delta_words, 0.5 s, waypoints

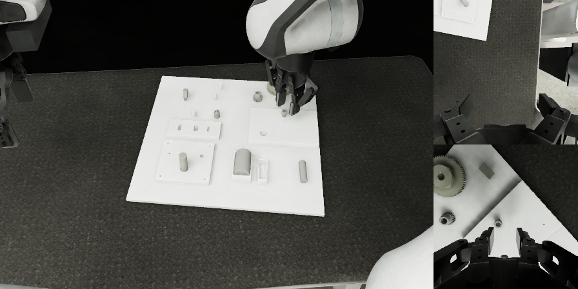R 145 634 699, 0 100 -2, 63 -1 -78, 31. L -276 410 426, 2 100 -4, 9 -4 -100, 85. Camera 706, -1 74 67, 100 1 0

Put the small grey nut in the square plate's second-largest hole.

R left 2 down 4 away 12 tipaway 1 close 1
